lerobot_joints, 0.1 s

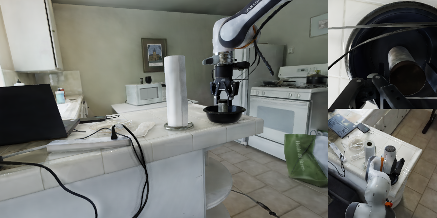R joints 5 6 -12 -118 1 124 -82, 561 -66 395, -1 0 -100, -96 28 1, 59. Camera 243 692 539, 65 -73 -19, -75 -66 -7
{"j1.pos": 5.3, "j2.pos": 5.6, "j3.pos": -12.2, "j4.pos": -118.5, "j5.pos": 1.1, "j6.pos": 124.3, "j7.pos": -81.7, "grip.pos": 68}

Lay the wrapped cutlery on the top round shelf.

{"j1.pos": 5.5, "j2.pos": 5.6, "j3.pos": -12.3, "j4.pos": -118.3, "j5.pos": 1.1, "j6.pos": 124.2, "j7.pos": -81.0, "grip.pos": 82}
